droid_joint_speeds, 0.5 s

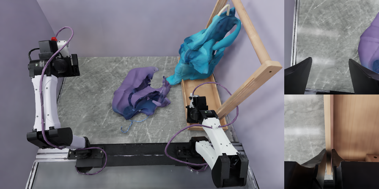R joints 1 50 27 -41 0 4, 178 -296 52, 45 2 -89, -2 -100 -3, 10. L joints 7 82 103 -69 2 1, 325 348 332, 68 6 -73, 10 -100 0, 71. Camera -186 3 956, 52 -2 -86, -2 -100 1

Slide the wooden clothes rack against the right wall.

[-0.02, -0.03, -0.11, 0.09, 0.05, -0.06, 1.00, 0.00, 0.00, 0.00, 0.00, 0.00, 0.00, 0.18]
